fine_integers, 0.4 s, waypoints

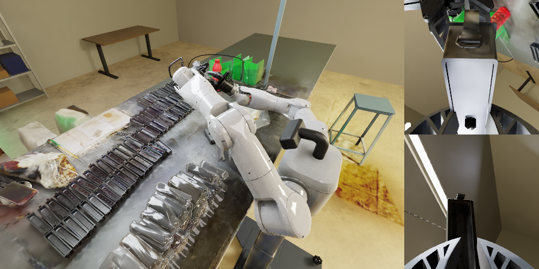R 579 -275 386, 65 52 55, 51 24 -83, 15. L 589 -222 423, 39 -89 -23, 59 43 -69, 27. Camera 30 562 819, 44 -62 -65, -82 -57 0
57883,-27463,38627,-9496,3861,-9445,1475,58910,-22223,42250,3840,19898,-13292,2687

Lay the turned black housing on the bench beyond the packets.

57771,-27547,38911,-10182,3700,-9608,1604,58688,-21862,42705,3859,19864,-13364,0
